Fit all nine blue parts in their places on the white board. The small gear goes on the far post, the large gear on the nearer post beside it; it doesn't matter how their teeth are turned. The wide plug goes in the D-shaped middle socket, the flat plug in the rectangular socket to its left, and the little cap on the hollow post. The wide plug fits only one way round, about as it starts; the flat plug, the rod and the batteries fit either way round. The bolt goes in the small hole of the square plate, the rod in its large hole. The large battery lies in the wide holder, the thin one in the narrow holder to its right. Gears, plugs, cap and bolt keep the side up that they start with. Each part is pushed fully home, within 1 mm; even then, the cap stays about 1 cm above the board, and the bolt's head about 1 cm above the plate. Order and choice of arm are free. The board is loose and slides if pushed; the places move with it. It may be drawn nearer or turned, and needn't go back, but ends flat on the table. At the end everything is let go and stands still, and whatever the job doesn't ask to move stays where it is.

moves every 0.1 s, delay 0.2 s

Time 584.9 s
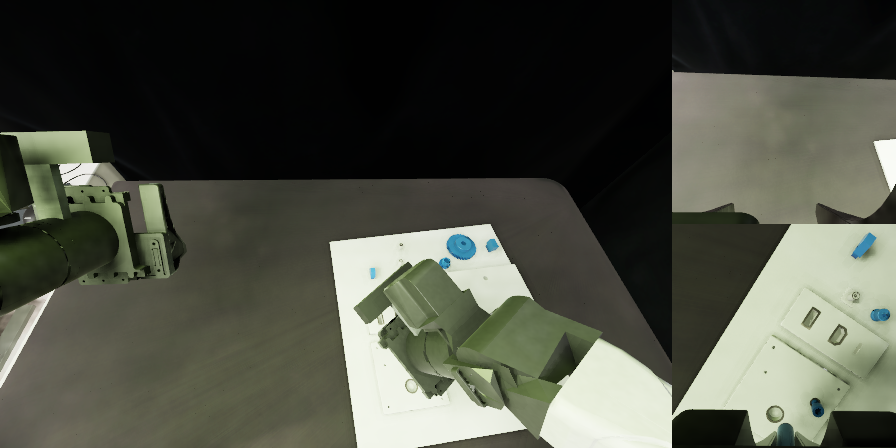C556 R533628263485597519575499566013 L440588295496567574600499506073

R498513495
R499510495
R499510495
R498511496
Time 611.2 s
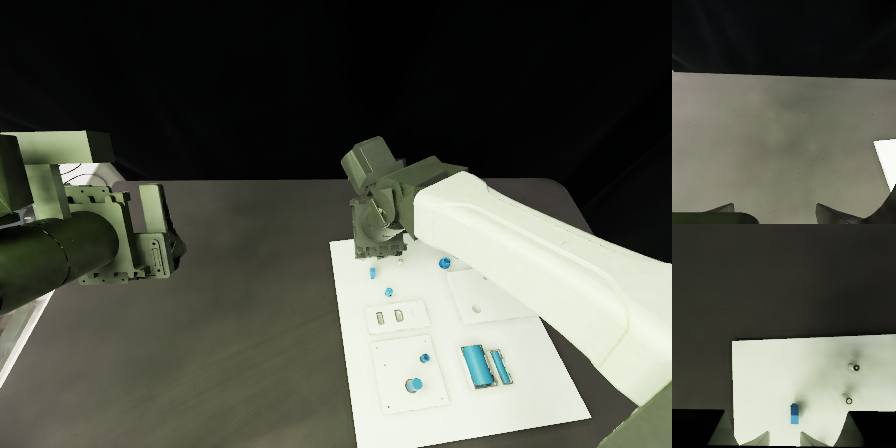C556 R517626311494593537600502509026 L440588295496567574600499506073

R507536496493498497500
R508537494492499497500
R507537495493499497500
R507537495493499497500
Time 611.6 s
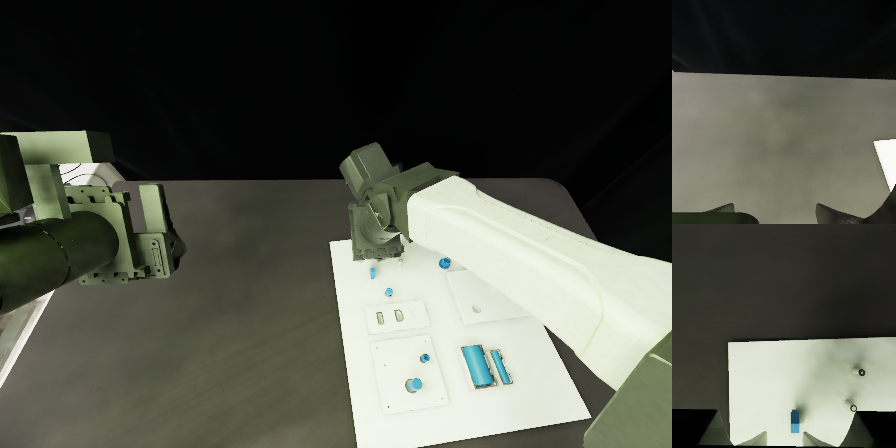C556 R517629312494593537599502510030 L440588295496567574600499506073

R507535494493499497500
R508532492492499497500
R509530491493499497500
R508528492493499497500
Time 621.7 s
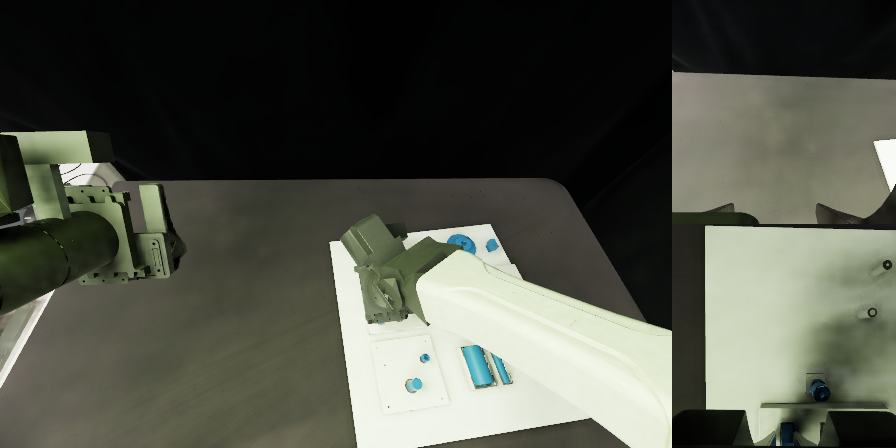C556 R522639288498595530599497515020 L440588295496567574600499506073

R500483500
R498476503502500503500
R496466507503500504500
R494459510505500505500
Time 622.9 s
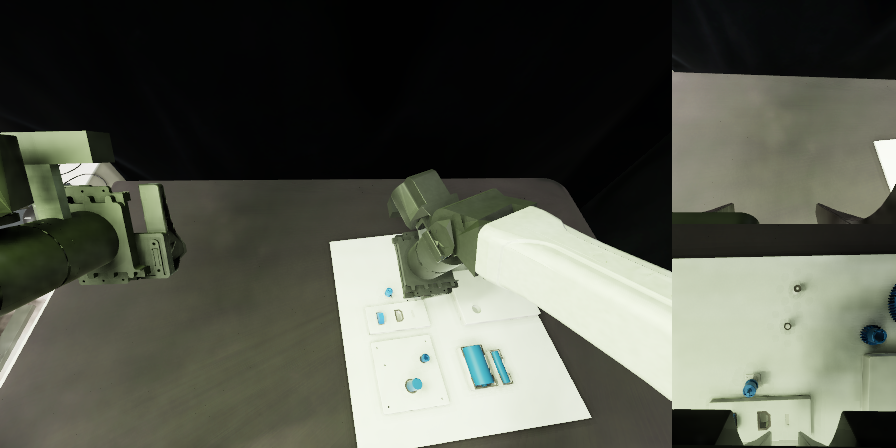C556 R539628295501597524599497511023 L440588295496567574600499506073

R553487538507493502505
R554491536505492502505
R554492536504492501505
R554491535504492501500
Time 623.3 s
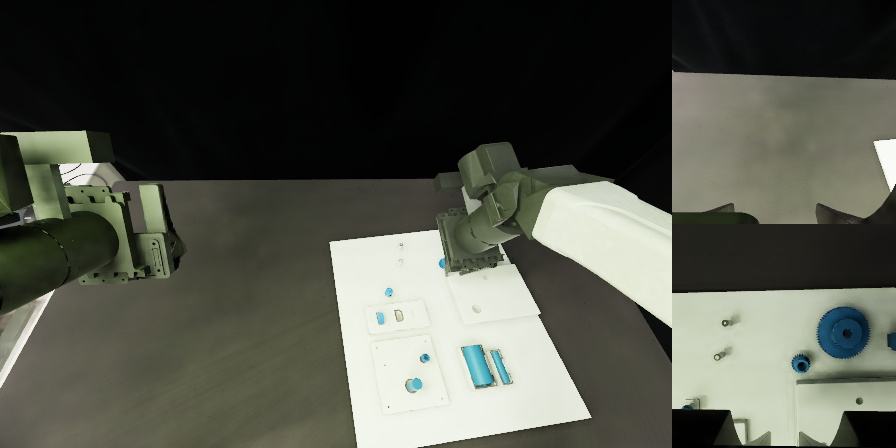C556 R558626306499596527599498511025 L440588295496567574600499506073

R553491533504493501500
R551491532505493501500
R542492527505494501500
R534492522504494500500
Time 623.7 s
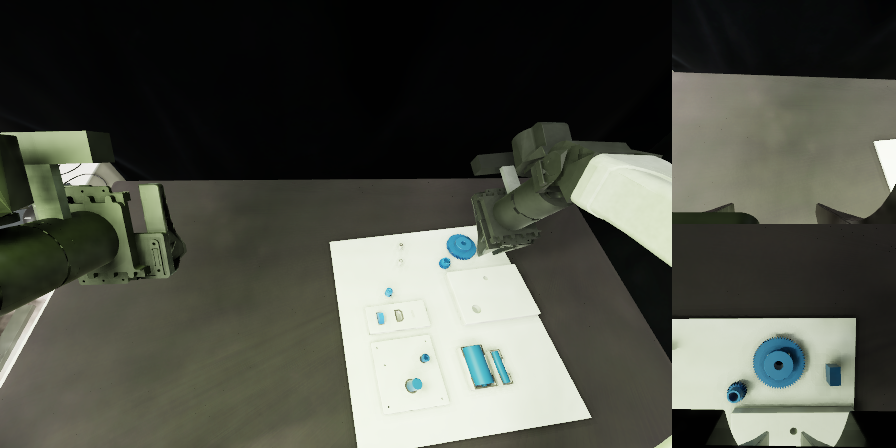C556 R574626315498596527599499513027 L440588295496567574600499506073

R519492514504495500500
R509491509504496500500
R503491506504497501500
R503491506504498501500
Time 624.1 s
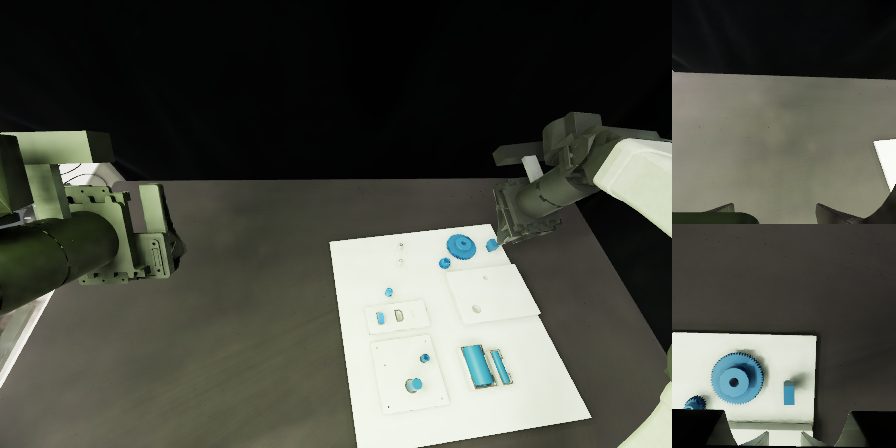C556 R586626322497596528599499516027 L440588295496567574600499506073

R503491505503499501500
R503491505503499500500
R503493504
R502496502
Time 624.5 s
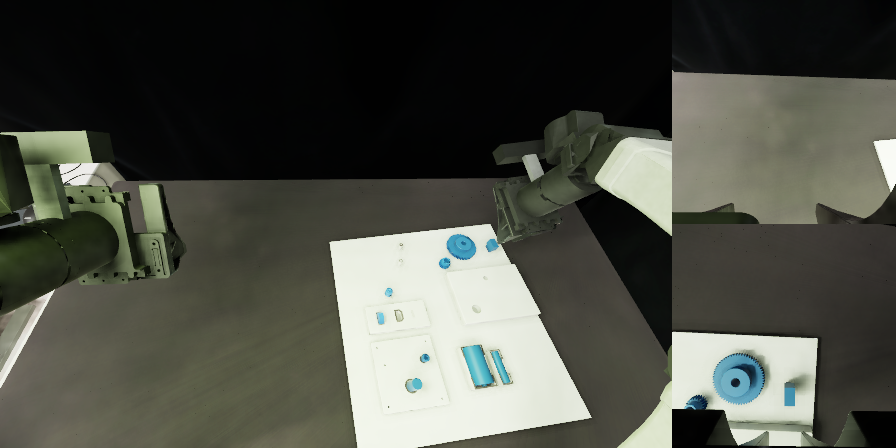C556 R586625323495596529598499518027 L440588295496567574600499506073

R502497501
R501497501
R501497501
R500497501
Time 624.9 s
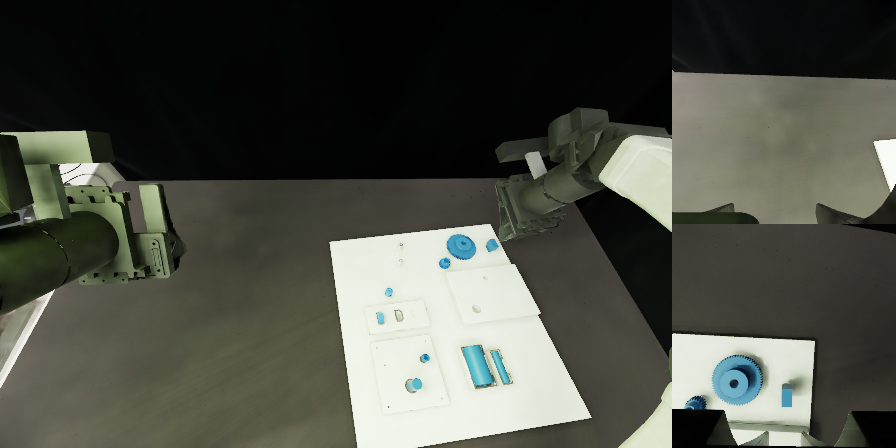C556 R586625323495595530598499519027 L440588295496567574600499506073

R500497501
R500497501
R500497501
R500498501
R500498500
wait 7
R499508503
R498518507
R497526506499500500505
R496533500496500501505
R495539496493500501500
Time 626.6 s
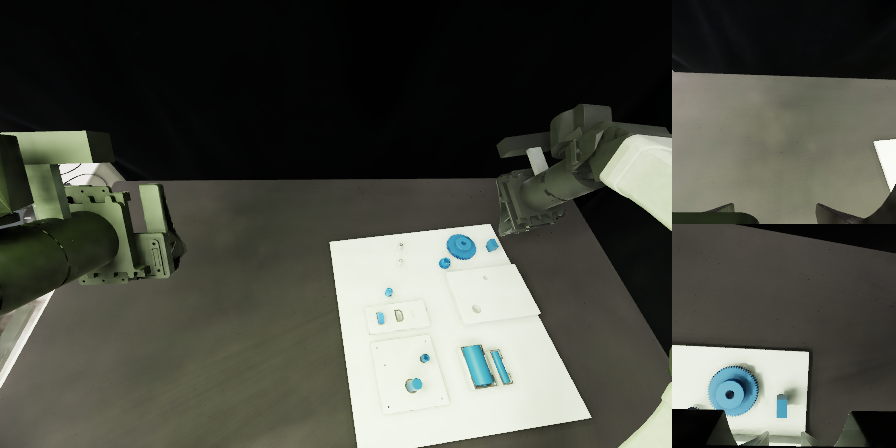C556 R587624326496594534598497519027 L440588295496567574600499506073

R495537493492500502500
R495537492491500502500
R495536492492500502500
R495535493492500502500
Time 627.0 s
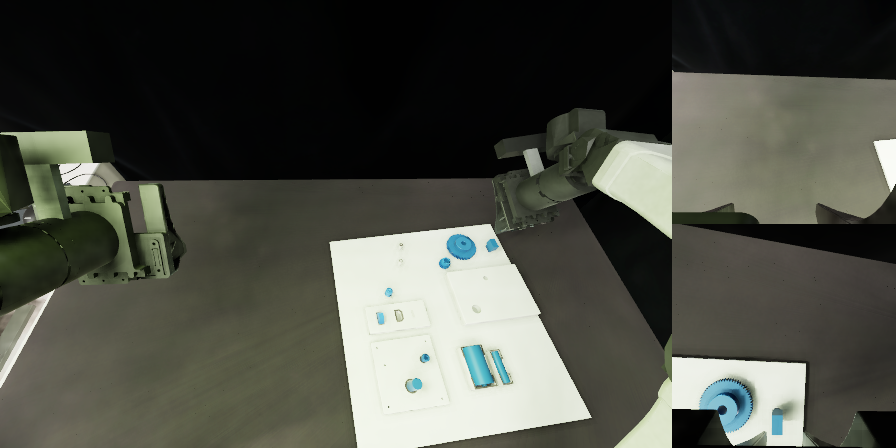C556 R587627329497593538598496518031 L440588295496567574600499506073

R494536492492500502500
R494536492492500502500
R493535492492500502500
R493534491492500502500
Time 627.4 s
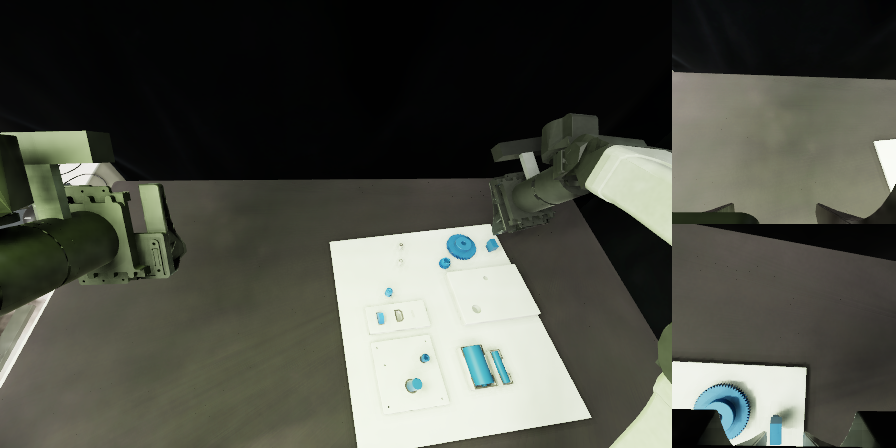C556 R588630330497592538598496518031 L440588295496567574600499506073

R493531491492500502500
R493529490492500502500
R492528490492500502500
R493527490492500502500
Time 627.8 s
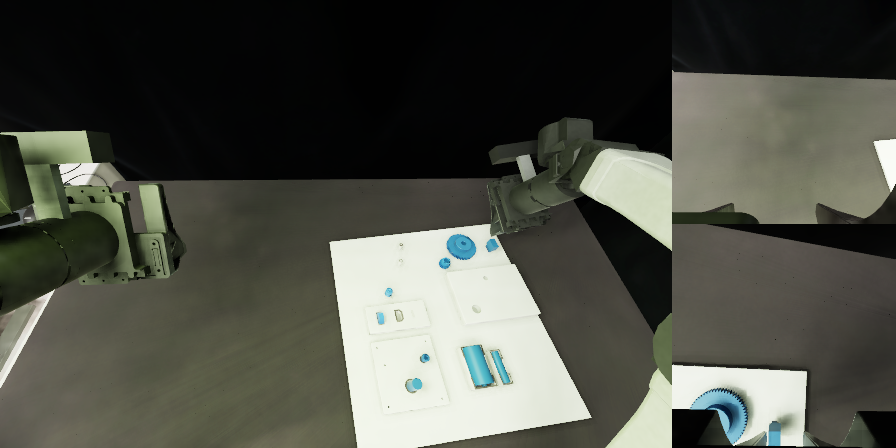C556 R588631331497592538598496518031 L440588295496567574600499506073

R493527490492500502500
R493527490492500502500
R493522490493500501500
R495513493496500501500
R498504498
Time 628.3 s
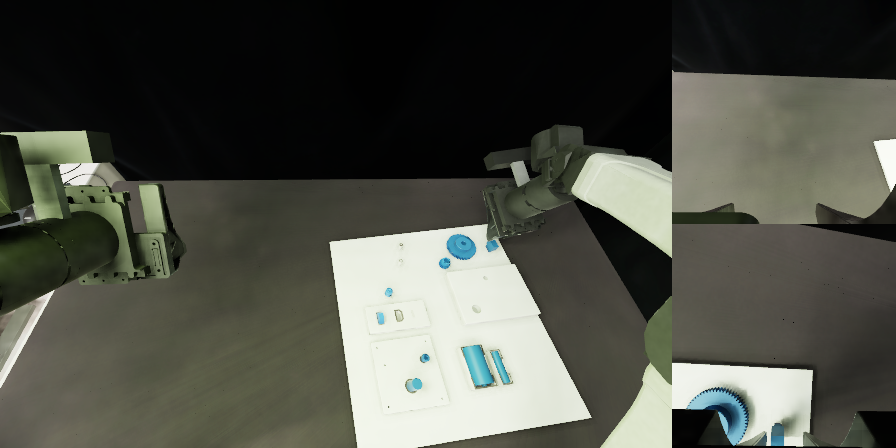C556 R587636329496594534598498519031 L440588295496567574600499506073

hold
hold
hold
R501499500500500500469
R501499500500500500469
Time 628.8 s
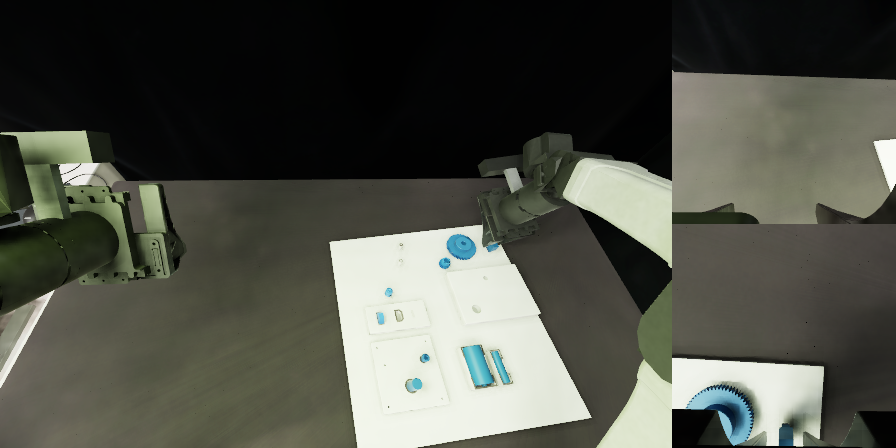C556 R586639328495595531598499519031 L440588295496567574600499506073

R501499500500500500482
R501499501500500500491
R501499501500500500491
R501499501500500500491
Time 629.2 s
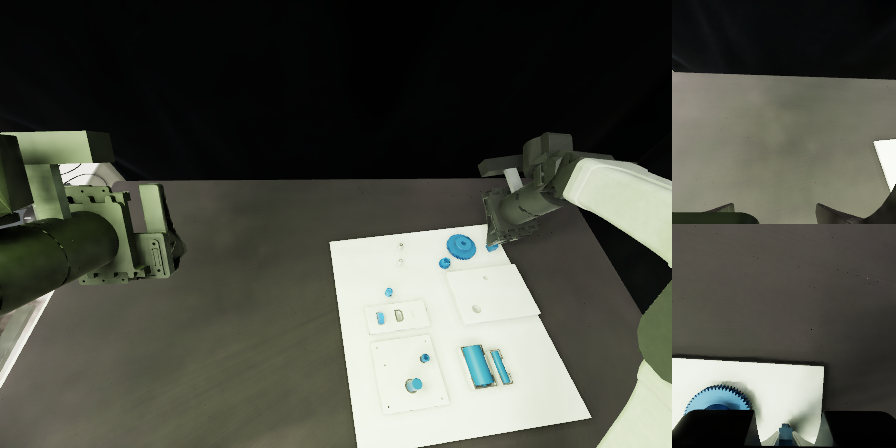C556 R586639328495595531598499519010 L440588295496567574600499506073

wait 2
R500496501
R500492501
R500486501
R501479504
R501472506503500499491
R501467507504500499491
R490465499503500498491
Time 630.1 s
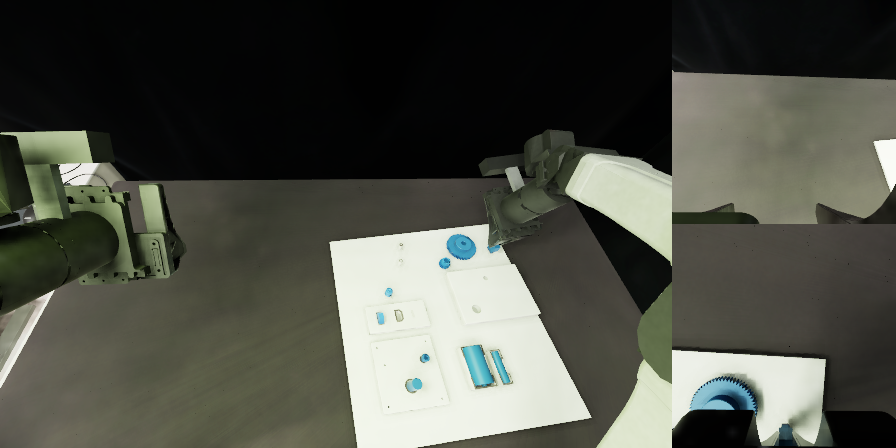C556 R585636327495596528598500519010 L440588295496567574600499506073

R479462492503501498491
R468467485504501497491
R463470482505501496491
R463479477504503496491
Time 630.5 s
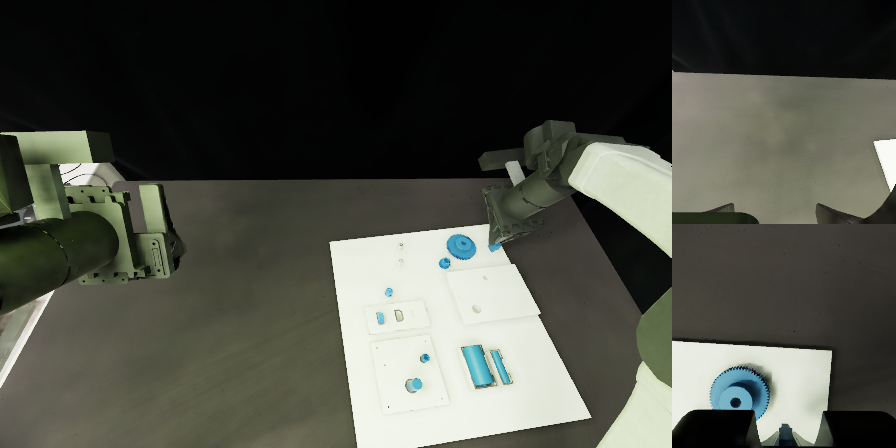C556 R581631325494597525598501519010 L440588295496567574600499506073

R476487483503504496491
R477490481502504496491
R475490480502504496491
R469488476502504496491
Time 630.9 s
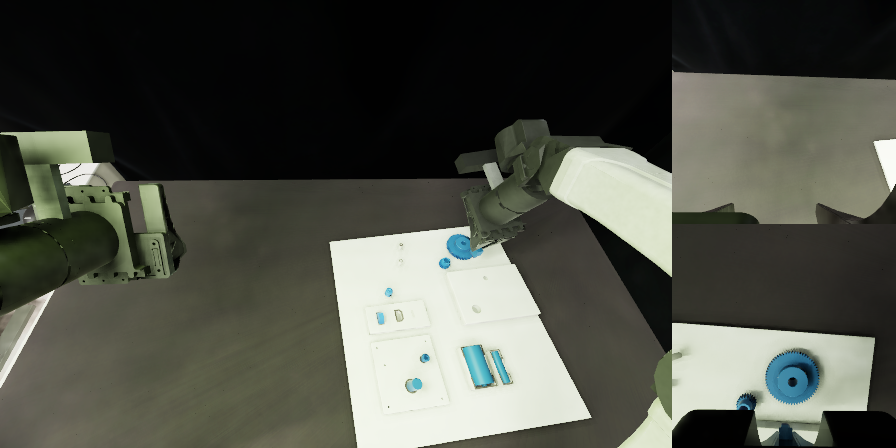C556 R569628318496597525598499520010 L440588295496567574600499506073

R475486484504503497491
R476487484504504497491
R474488481504504496491
R469489477503504496491
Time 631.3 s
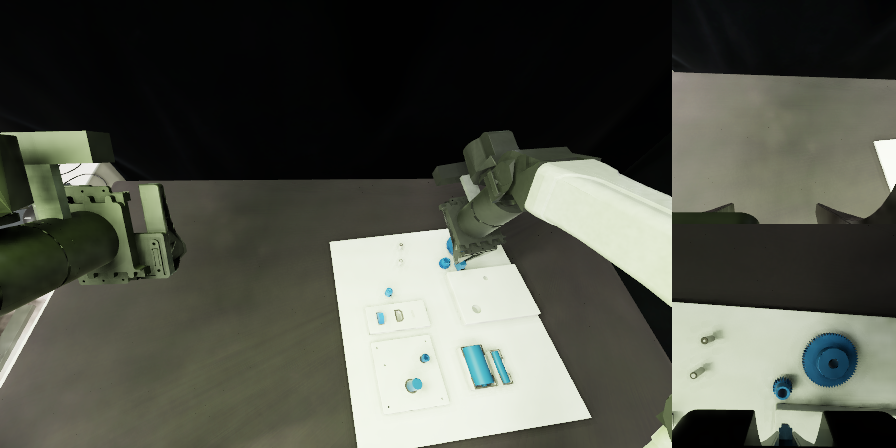C556 R560628311499597523598496520010 L440588295496567574600499506073

R475489482503503497491
R477489482503504497491
R476490478502505497491
R472491473502505496491
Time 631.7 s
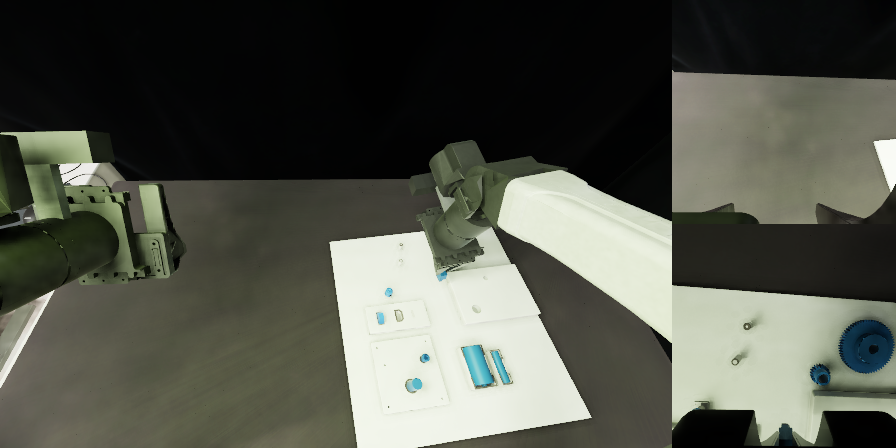C556 R550627306501597523598494520010 L440588295496567574600499506073

R476491479502504497491
R477494480502504498491
R479497481503505498491
R480499480502505497491
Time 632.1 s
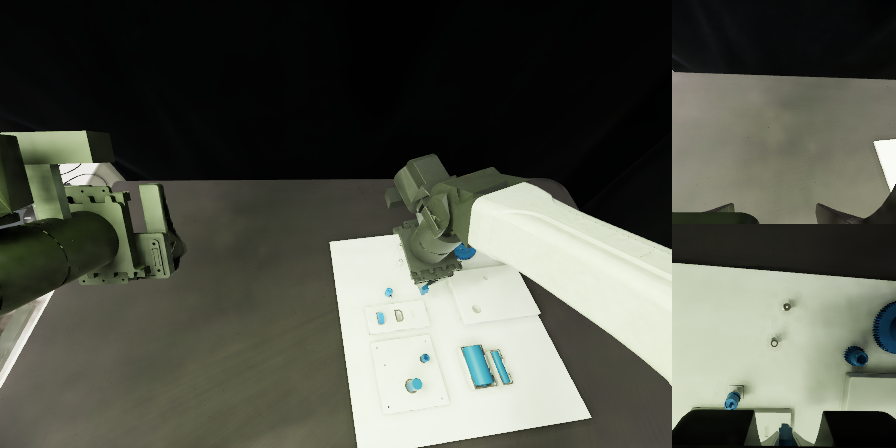C556 R540628299505598521598491519010 L440588295496567574600499506073

R482497483502503498491
R490501489503503499491
R497505492503503499491
R499508494503503499491
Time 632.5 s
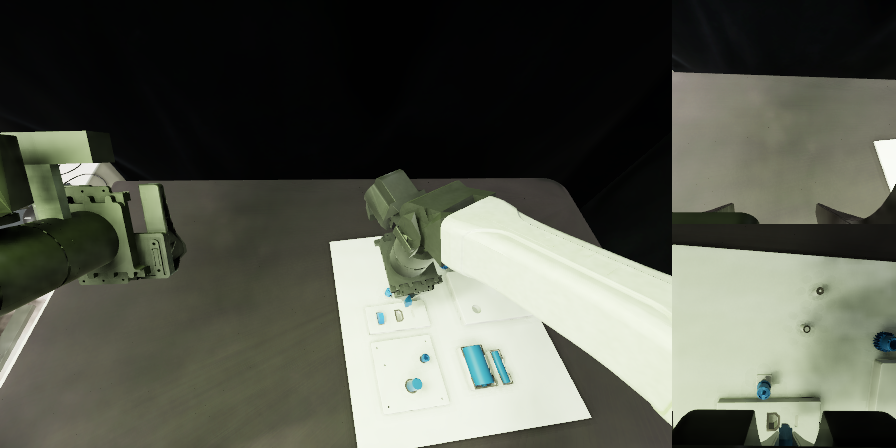C556 R532629293507598521598489517010 L440588295496567574600499506073

R498506496503502499491
R498505497503501499491
R499505496
R499506496
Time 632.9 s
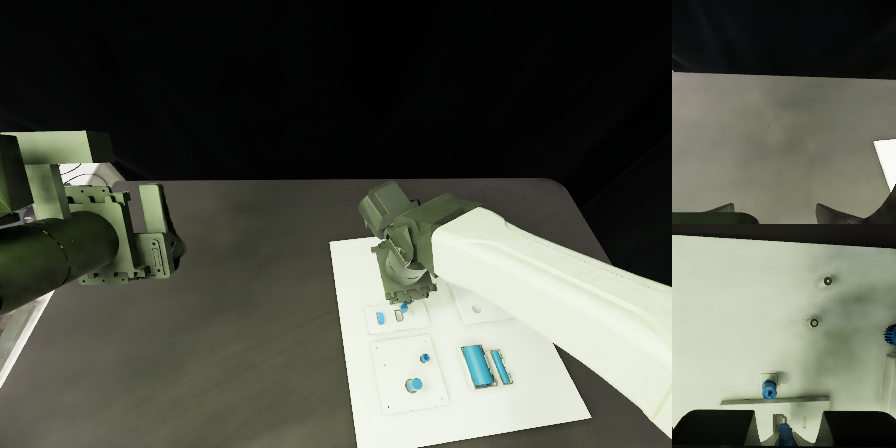C556 R531632292508597521598489515010 L440588295496567574600499506073

R500507496
R500507497
R501505497
R501503497
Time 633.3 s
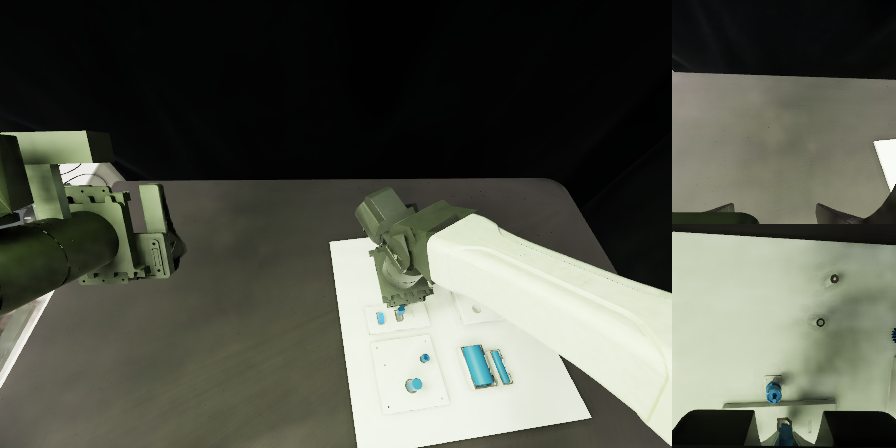C556 R530634291508597522598489515010 L440588295496567574600499506073

R501502498
R501502498
R501502498
R501502498
R502502498
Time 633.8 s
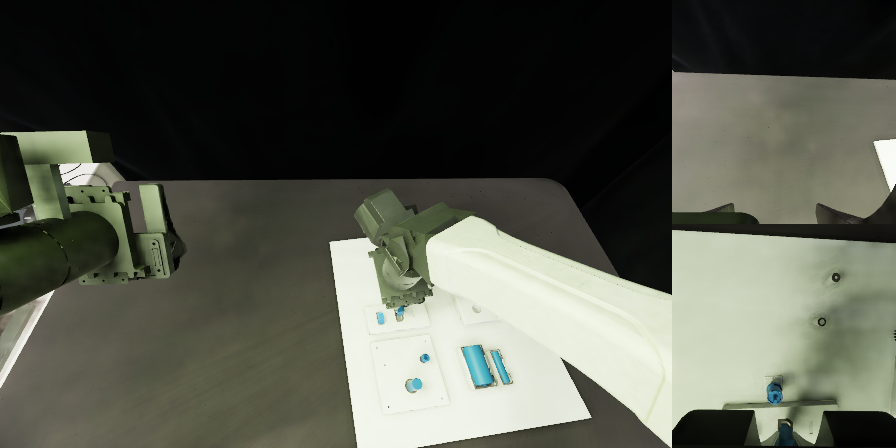C556 R530635291508597522598489515010 L440588295496567574600499506073

R502501499
hold
hold
R500498500
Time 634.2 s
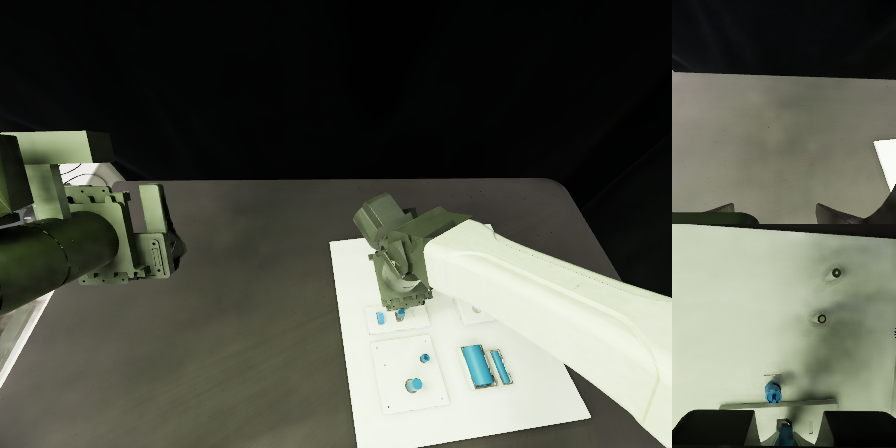C556 R531636291509597522598487515010 L440588295496567574600499506073

R499498500
R499498500
R499498500
R499498500
R500498500
R500498500
R500498500
R500498501
R500498501
R500498501
R500498501
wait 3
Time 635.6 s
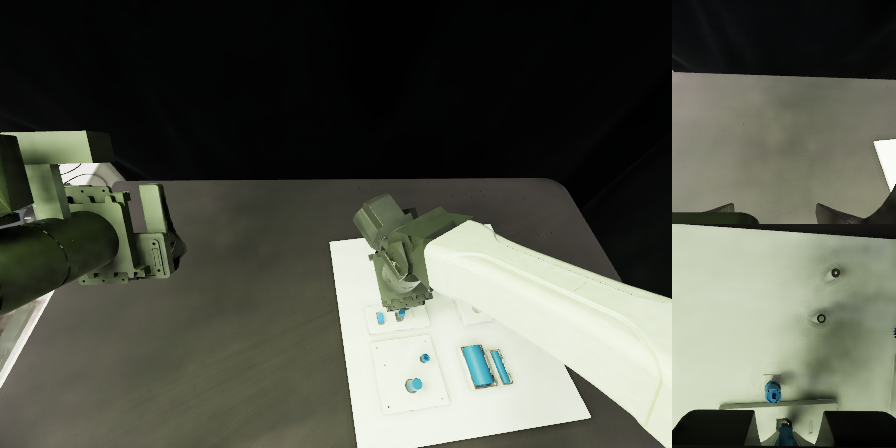C556 R531635291509597523598487515010 L440588295496567574600499506073

hold
R499501500
R499502499499500500491
R499503499
R500504498498500499491
R500506498
R500507498
R500508497497500499491
R500509497497500499491
R501510496496500498491
R501511496496500498491
R501511496496500498491
R501511496496500498491
R501511496496500498491
R501511496496500498491
R501509496496500498491
R500506497
R500503498
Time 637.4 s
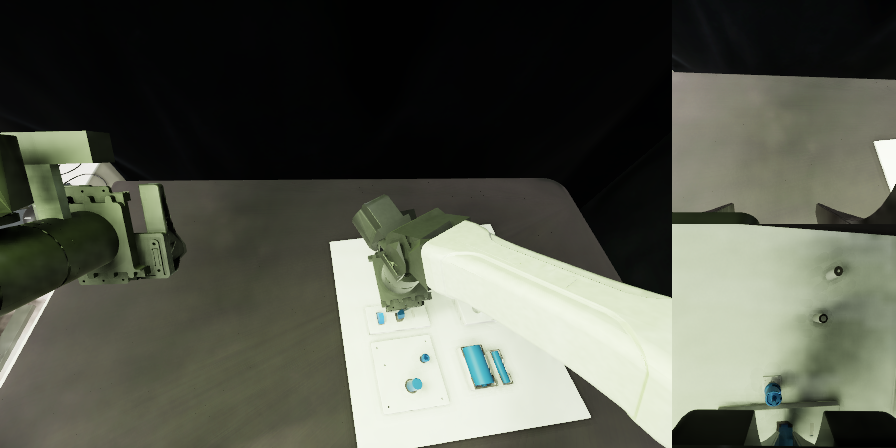C556 R531637290510597522598487515010 L440588295496567574600499506073

hold
hold
R500501500502499503491
R500501500505499506491
R502501497507499508491
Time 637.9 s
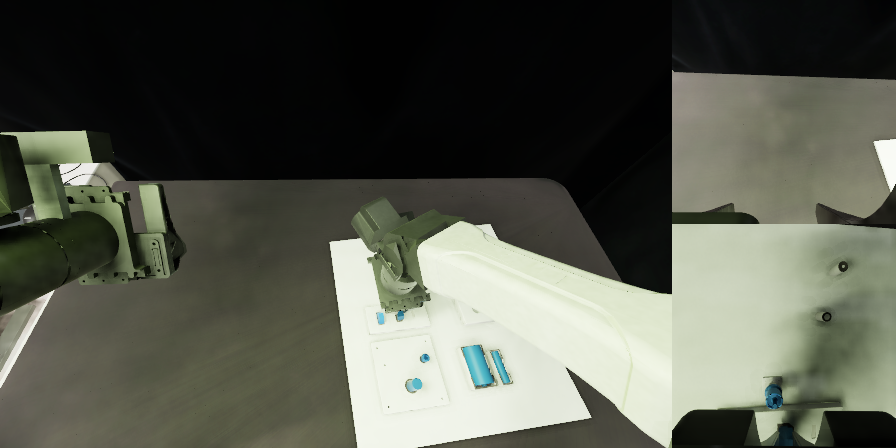C556 R531638290510597521598486515010 L440588295496567574600499506073

R502499497508499509491
R502499496508499510491
R502499496507499511491
R502502496505499509491
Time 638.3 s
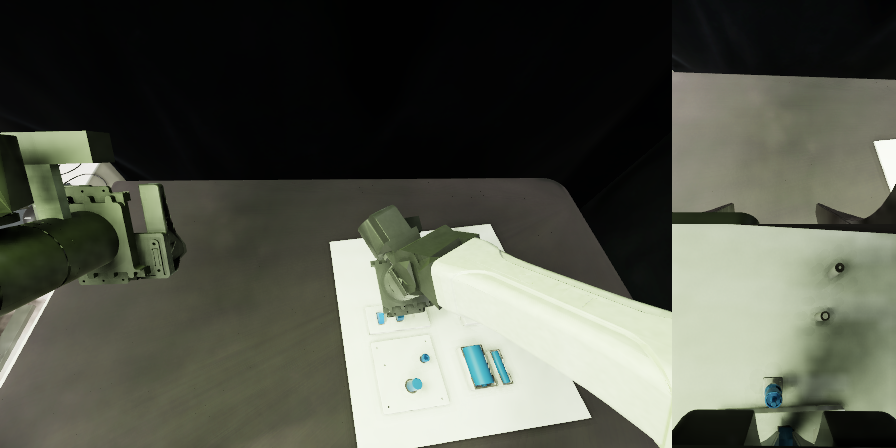C556 R531639290505596529599491514010 L440588295496567574600499506073

R501504496503498506491
R501504496501498504491
R501504497499498503491
R501505497
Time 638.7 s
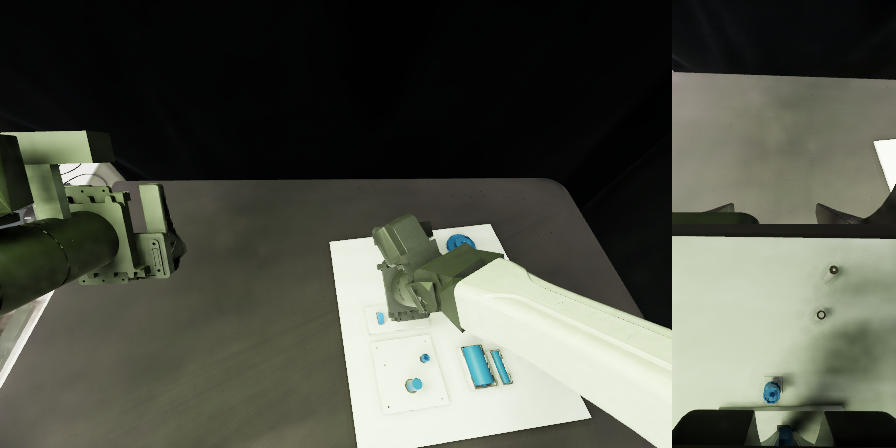C556 R531639290498594535599497514010 L440588295496567574600499506073

R501504497
R501504497
R501504497
R501504497
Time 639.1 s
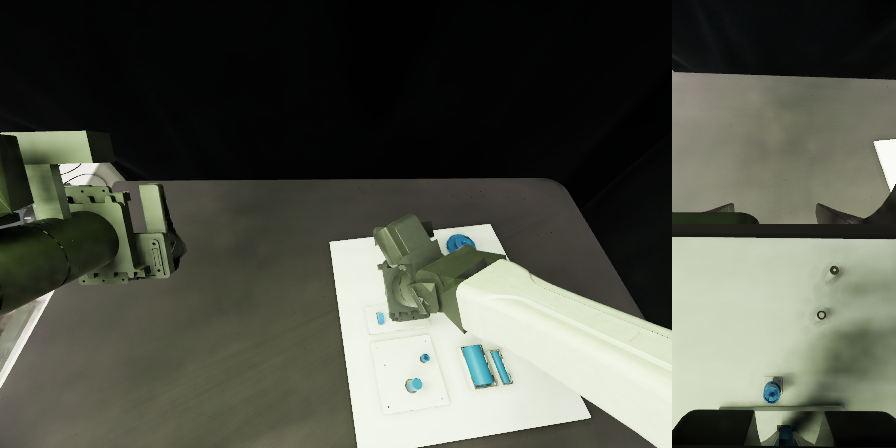C556 R531639290497594535599498514010 L440588295496567574600499506073

R501504497
R500502498
R499499499
R499499499499499502514
R499498499499499502506
R499497499499499502515
R499496501
R499492502501499501508
R499489503
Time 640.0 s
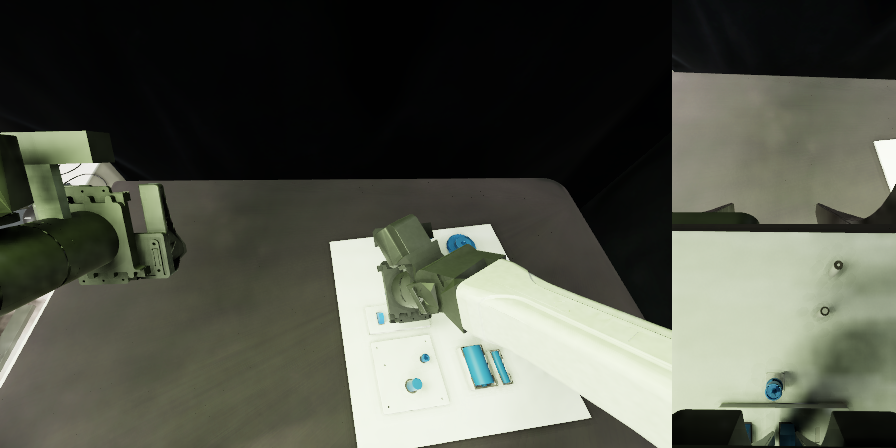C556 R531639289497594533599499514022 L440588295496567574600499506073

R499482505
R498475508503500502500
R496465511505500503500
R495459513506500504500
